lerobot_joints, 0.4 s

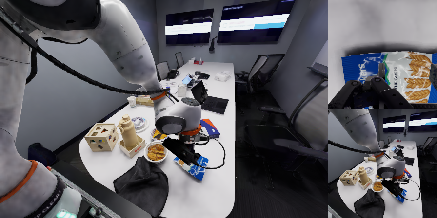R joints -20 32 -17 -130 26 158 -40, 393 -337 105, -1 1 -100, 36 93 1, 57. Camera 32 -413 641, 76 38 -52, 42 -91 -5
{"j1.pos": -19.8, "j2.pos": 31.7, "j3.pos": -17.4, "j4.pos": -129.7, "j5.pos": 26.5, "j6.pos": 158.2, "j7.pos": -39.5, "grip.pos": 65}

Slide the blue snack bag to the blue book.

{"j1.pos": -20.1, "j2.pos": 32.7, "j3.pos": -17.1, "j4.pos": -129.2, "j5.pos": 27.6, "j6.pos": 159.4, "j7.pos": -40.9, "grip.pos": 65}
